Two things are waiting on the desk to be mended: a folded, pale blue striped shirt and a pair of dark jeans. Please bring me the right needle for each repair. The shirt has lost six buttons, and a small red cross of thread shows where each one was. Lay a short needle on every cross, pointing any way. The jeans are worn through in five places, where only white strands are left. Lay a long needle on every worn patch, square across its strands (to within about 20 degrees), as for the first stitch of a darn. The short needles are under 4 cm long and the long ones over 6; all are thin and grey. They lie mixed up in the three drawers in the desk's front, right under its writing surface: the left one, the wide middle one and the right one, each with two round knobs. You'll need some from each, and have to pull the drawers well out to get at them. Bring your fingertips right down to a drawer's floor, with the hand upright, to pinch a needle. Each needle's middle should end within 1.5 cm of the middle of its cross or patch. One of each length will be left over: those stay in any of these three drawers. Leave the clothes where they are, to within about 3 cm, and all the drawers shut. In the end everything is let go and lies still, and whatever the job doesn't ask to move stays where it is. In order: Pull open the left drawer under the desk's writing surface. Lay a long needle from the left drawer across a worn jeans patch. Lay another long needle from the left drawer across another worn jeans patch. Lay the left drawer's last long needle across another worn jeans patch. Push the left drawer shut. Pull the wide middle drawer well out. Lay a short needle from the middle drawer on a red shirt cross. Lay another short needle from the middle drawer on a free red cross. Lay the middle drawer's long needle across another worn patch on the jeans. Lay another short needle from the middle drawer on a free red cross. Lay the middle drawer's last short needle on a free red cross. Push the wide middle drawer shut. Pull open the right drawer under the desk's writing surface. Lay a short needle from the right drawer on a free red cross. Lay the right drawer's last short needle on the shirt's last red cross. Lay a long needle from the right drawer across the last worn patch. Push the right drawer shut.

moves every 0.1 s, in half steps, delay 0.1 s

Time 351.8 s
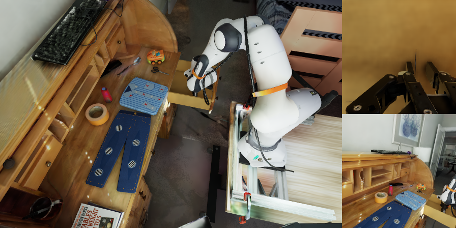C558 R540782465501600498495498400026e568619418

R503500503504496501500
hold
R501500496
R502498494
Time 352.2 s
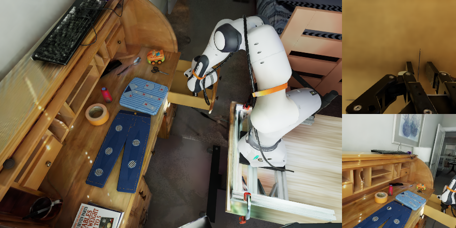C558 R541782466501600500497500400026e568620418

R502498494
R502498494
R502498494
R502498494
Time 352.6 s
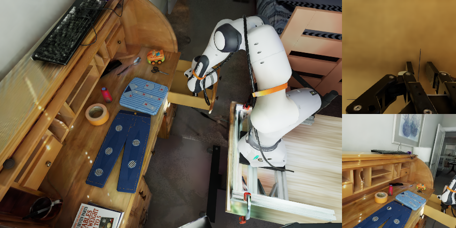C558 R541782466500600500497500400026e568620418

R502498494500502500474
R502498494500502500474
R501498496500502500477
R500498500500502500487
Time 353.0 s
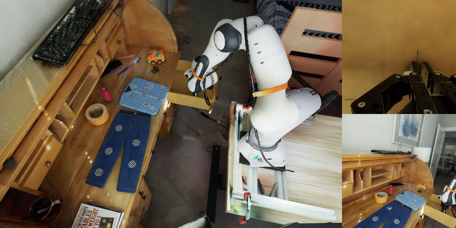C558 R541782464500600500498500400003e568619418

R500498504
R500498506
R498484506
R498468506
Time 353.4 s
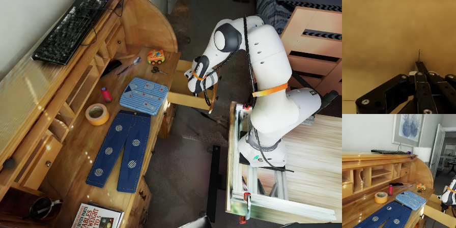C558 R541782464501600500497500400000e568618418

R497424503
R496382500
R500348496
R503328488
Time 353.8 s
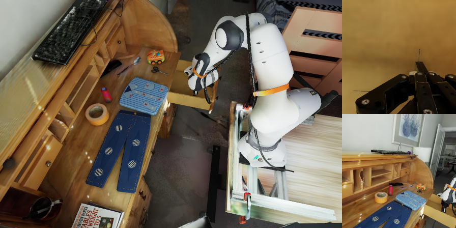C558 R540775467500600502497502400000e569613416

R504322480494502500500
R506322474494500500500
R509370471492500499500
R513418473492500499500
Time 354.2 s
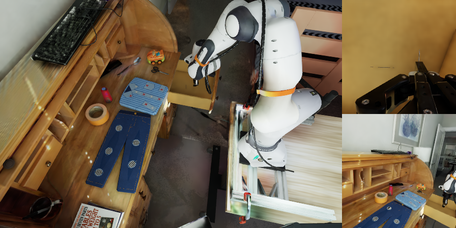C558 R539752468500600503496503400000e573597408

R512462475492498499500
R509488478494498500500
R505496483494498500500
R503494488494498500500
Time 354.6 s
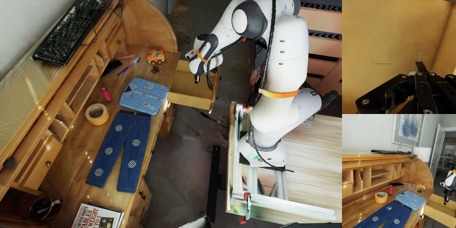C558 R540746466500600502496502400000e575591404

R500492494
R501490498
R499490502
R499494502
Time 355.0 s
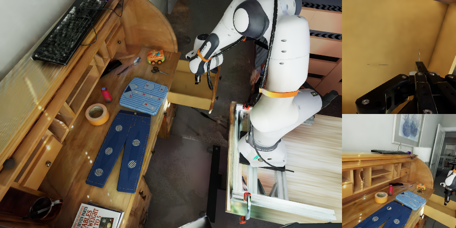C558 R541745465500600500497500400000e576590404

hold
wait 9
R478490485502506501500
R457476468502514501500
R455474467502514501500
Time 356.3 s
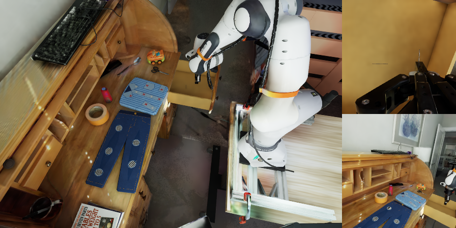C558 R540744464500600499496499400000e576590403

R443464454500518500500
R442454447501522498500
R458460455501520498500
R455454450501522498500
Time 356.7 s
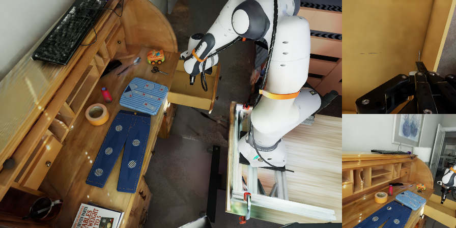C558 R529741459499600499488499401000e573587399

R454452447501524498500
R467460454501520498500
R459458451503522499500
R454456447503524499500
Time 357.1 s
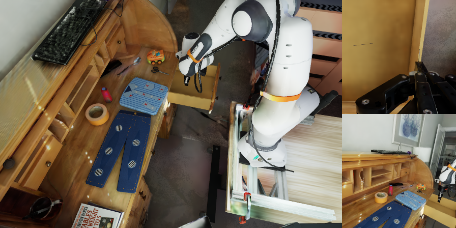C558 R522736453499600499480499402000e570584393

R466462456501520498500
R460462450501522496500
R454460447501524496500
R467468459503520497500
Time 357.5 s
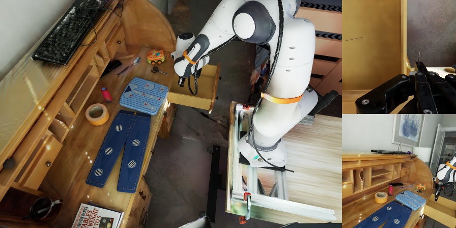C558 R515732447499600499473499404000e569582389

R460472454503520499500
R455474450503524499500
R447480444501526498500
R438482439501528498500
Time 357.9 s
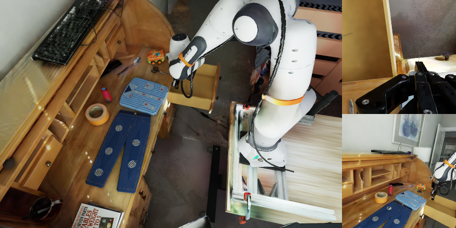C558 R506728439499600499463499407000e566581385

R434488439501528496500
R430492442501528496500
R429496446503528497500
R428500450503528499500
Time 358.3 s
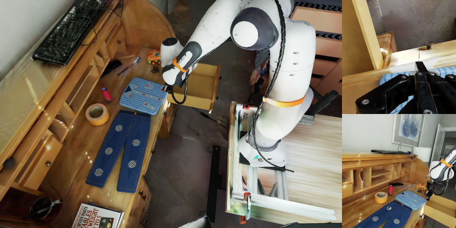C558 R495727429499600499453499412000e563580381

R427504451503528499500
R426508453501528496500
R423512454501528496500
R422514454501528496500
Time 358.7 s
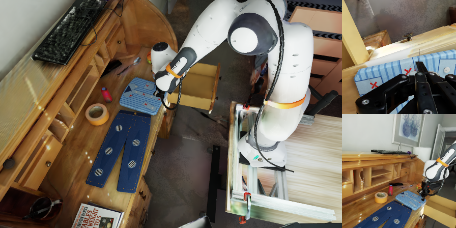C558 R485726419499600499443499418000e559581377

R419516455501528496500
R419516455501528496500
R419516455503528497500
R417516454503528499500
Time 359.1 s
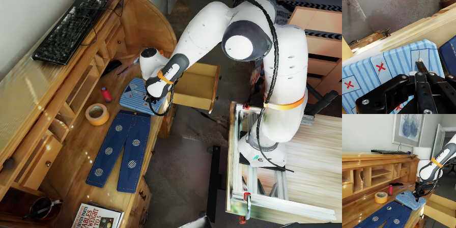C558 R475727412499600499435499424000e554583375

R417518454503528499500
R417518454501528496500
R417518454501528496500
R417516454503528497500
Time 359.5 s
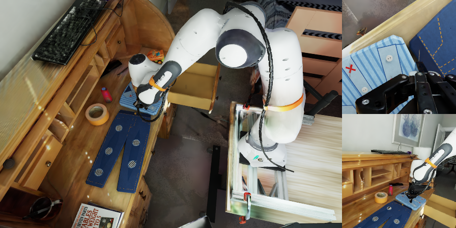C558 R464727403499600499427499432000e549587372

R415516453503528497500
R415518453503528497500
R415518453503528497500
R415518455503528497500
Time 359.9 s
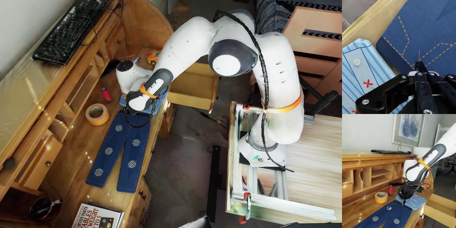C558 R451728393499600499419499442000e542592368

R413518454503528497500
R413518454503528499500
R434518471503522499500
R441520476503520497500
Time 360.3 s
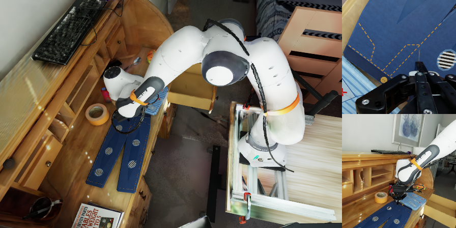C558 R440729384499600498413498451000e537597365

R445520480503520497500
R447518481503520497500
R457516485505516498500
R465524490505512498500
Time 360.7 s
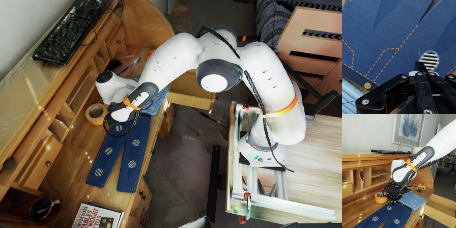C558 R435730381500600498410499456000e534600363

R475532499505510498500
R480534503504508500500
R483534504503508499500
R481532503504508500500
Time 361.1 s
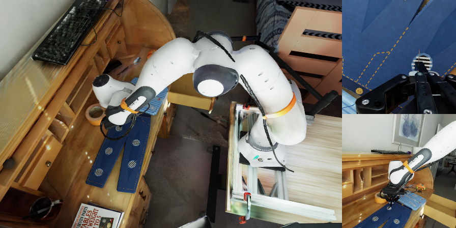C558 R432733379500600498409500459000e532604362

R480530503504508500500e481532484
R480528501504508500500
R480526501504508500500
R484522502504506500500
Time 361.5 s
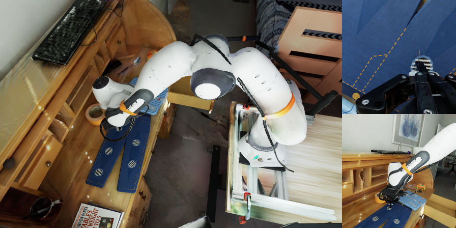C558 R431735378501600498408500460000e530606361

R485516505504506500500
R488512508504506500500
R488510508504506500500
R491510507504506500500
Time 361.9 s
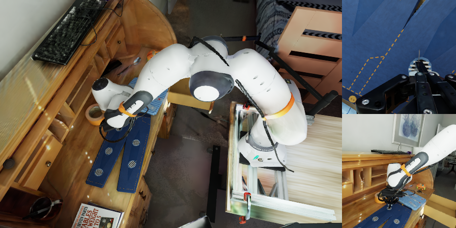C558 R431736378501600498408500460000e529607361

R491510507504506500500
R492510503
R495506502
R497504501
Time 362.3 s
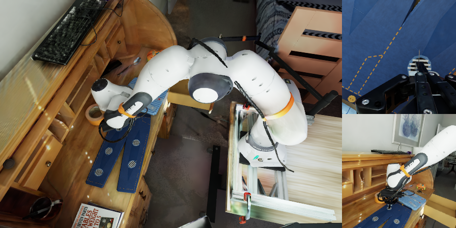C558 R430738378501600500407500462000e529608360

hold
hold
R501496503
hold
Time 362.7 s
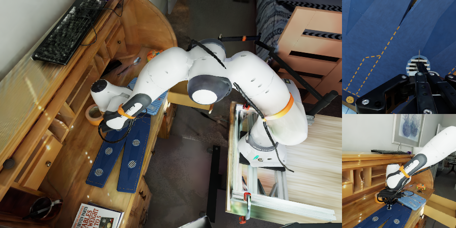C558 R429738379500600500407500463000e528609360

hold
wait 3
R502500501500498500515
R502500501500498500515
R502488501500498500511
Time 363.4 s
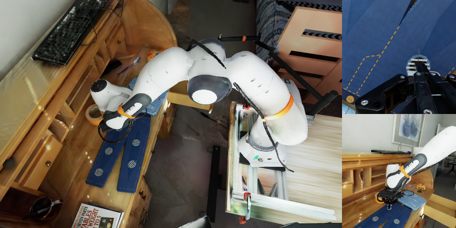C558 R429738379501600500407501463012e528609360

R502476501
R524458510500494500500
R548442521500490500500
R575450532500484500500
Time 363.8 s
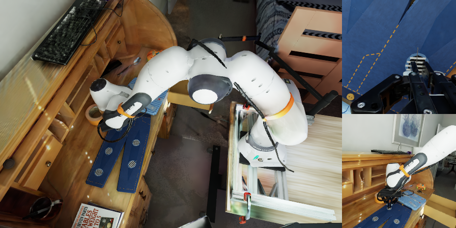C558 R429735379500600500407500462014e530607360

R600462540500482500500
R612478543500480500500
R613488541499480502500
R612492538500480504500
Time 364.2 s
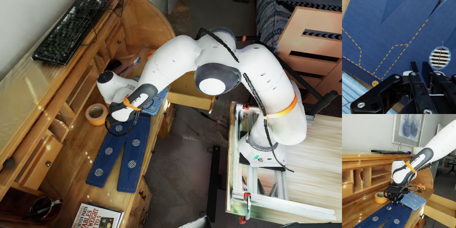C558 R441731387503600500410503456014e535599363

R609492535500478504500
R610490533500478504500
R608488532500478506500
R606486531500478506500
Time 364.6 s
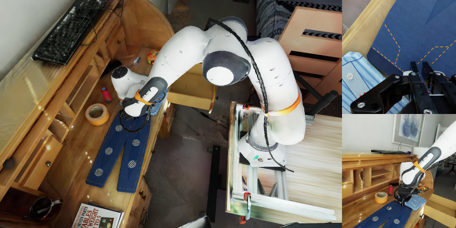C558 R455732393504600500414503449014e541593365

R606486531500478506500
R606486531500480506500
R604488531500480506500
R602488530501478507495
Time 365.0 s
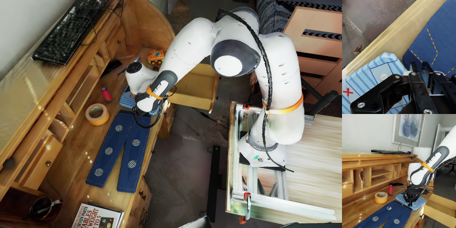C558 R469732400504600500418503443014e547587368

R602488530501478507495
R600488529501478507500
R602488530501478507500
R602488530501478507500
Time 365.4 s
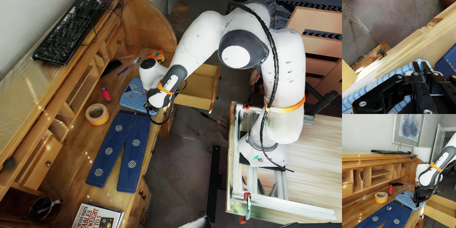C558 R481733405504600500422503437009e552584370

R600488529501478507500
R600490529501480509500
R598492530500480511500
R598494530500480511500
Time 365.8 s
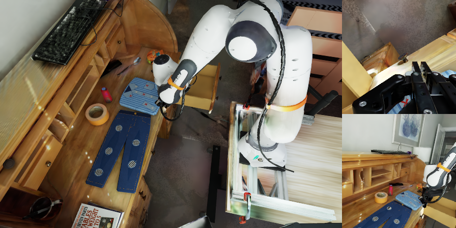C558 R496733412503600500428502430009e558580373

R597496528499480513500
R597498528499480513500
R593498526499480514500
R595498527499480514500
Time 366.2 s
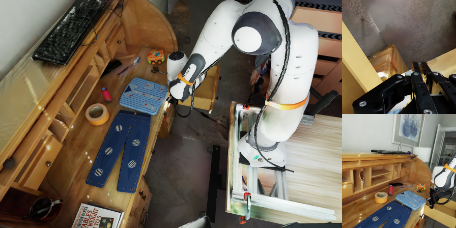C558 R510735418501600498434499424009e564578377

R594498529499480514500
R593498531500480515500
R595500531503480514495
R594500533503482514495
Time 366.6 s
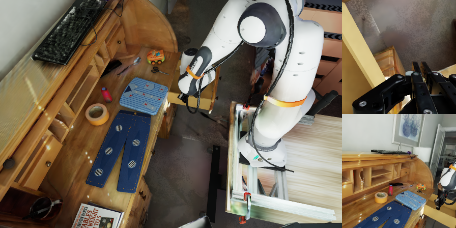C558 R523737424496600495441493419007e571577382

R595500531504482512500
R594500533504482512500
R594502535504480512500
R594504535506480513500
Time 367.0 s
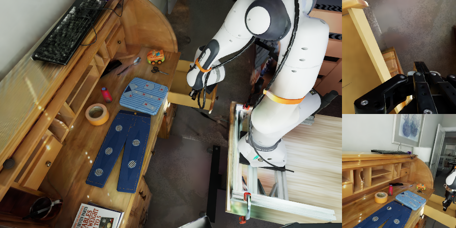C558 R537738429492599492448489415004e578577387

R594506535506482513496
R594510535506482513496
R592514534504482510496
R589516536504482510500e555510529
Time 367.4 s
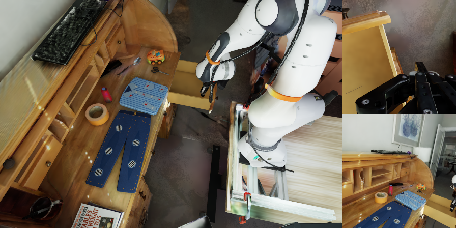C558 R549738435488599491455486412000e587577391

R587518535504482510500
R585518534504482512500
R584518538504480512500
R585518540502480512500
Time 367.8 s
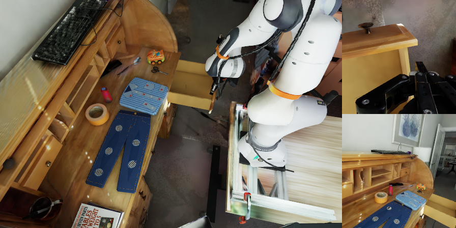C558 R563740440485598491463486408000e595578394

R583518540501482513500
R581520541501482513500
R581524541502480512500
R574540536502480512500
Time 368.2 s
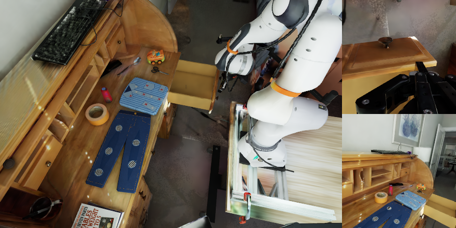C558 R577742446480597489471484406000e605581399

R568554534501482509500
R552576525501486509500
R540594518501488507500
R523606511502490505500
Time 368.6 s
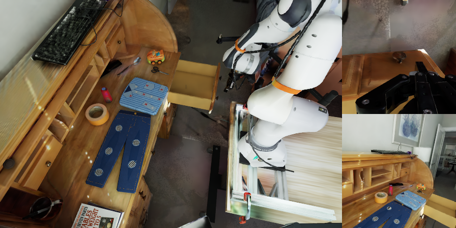C558 R587750450477596487477482404000e612587404

R513612510503494503500
R504614512506494502500
R499614513506496500500
R479590520507496499500
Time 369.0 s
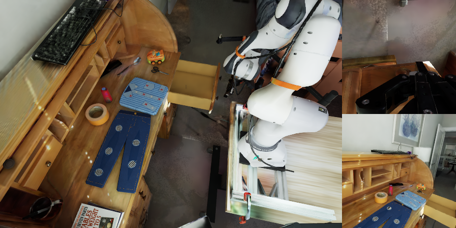C558 R588764449475596485479479404000e616598413

R461564523507496499500
R446536528509496499500
R441516530510496497500
R430506530509500499500
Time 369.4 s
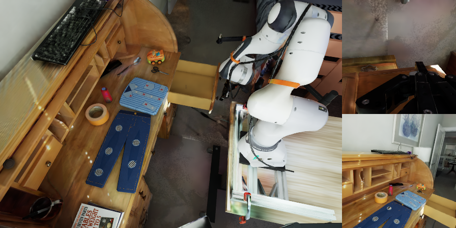C558 R582771451475595485481479404000e614606418

R418504532508502501500
R402502536509502504500
R388502539509502506500
R380502541510504508500
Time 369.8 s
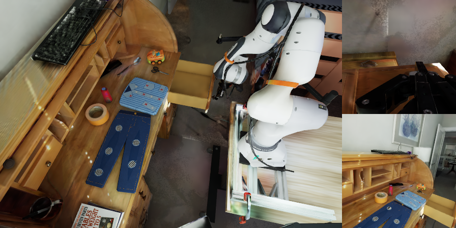C558 R574771453475596485482480404000e609607420

R378502542509504510500
R380502541509504510500
R382504541509504510500
R382502541510506508500
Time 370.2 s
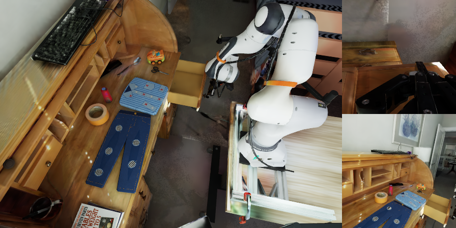C558 R559772457472595486483480403000e604610422

R382502541510506508500
R380502541510506508500
R380502542509504510500
R380502542509504510500
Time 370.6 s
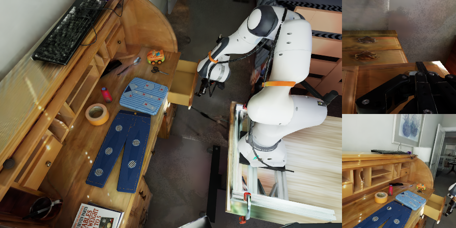C558 R543772460469594487484481403000e597613423

R380502542507504509500
R380502542507506509500
R380502542505506509500
R380502541506506507500
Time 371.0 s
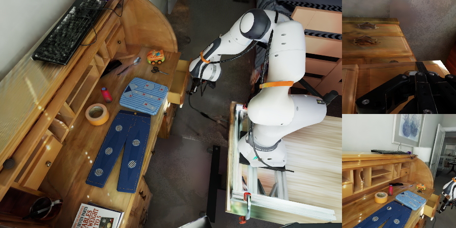C558 R528772464466593488484482403000e590617424

R380502541504504506500
R400502535505504504500
R421502531
R440502526
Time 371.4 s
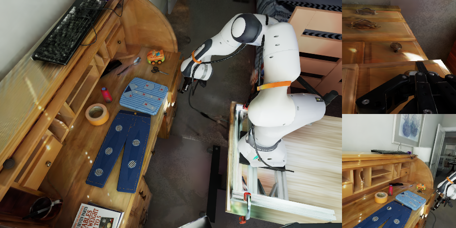C558 R516772467464593489484483403000e584620424

R452502524
R459502522
R459502522
R466502521
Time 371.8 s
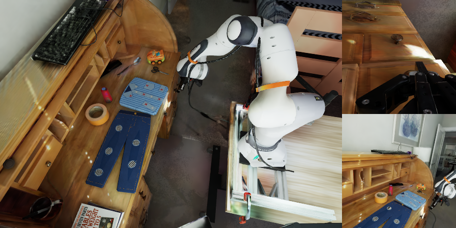C558 R510772468464593489484482403000e580622424

R472500517
R472498517
R473498515503504503500
R499492508503504503500
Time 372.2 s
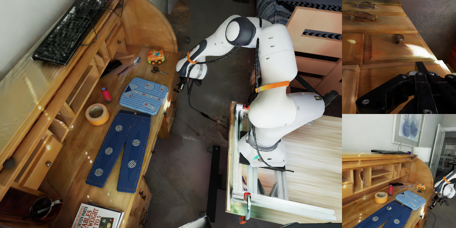C558 R510772469465593489484482403000e580622424

R525486501503504503500
R552464495511504500530
R575442489516506498529
R595404478527508491540
